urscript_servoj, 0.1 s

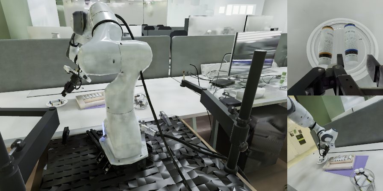R joints 5 58 8 -80 48 122 51, 653 274 59, -17 69 -70, 97 25 0, 32. Camera -618 106 525, 88 -29 -38, -31 -95 0
servoj([0.0811, 1.0063, 0.1356, -1.4028, 0.8388, 2.1333, 0.8945])
rq_move(156)

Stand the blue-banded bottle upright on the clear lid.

servoj([0.0947, 1.0228, 0.1352, -1.3916, 0.8405, 2.1479, 0.9006])
rq_move(155)
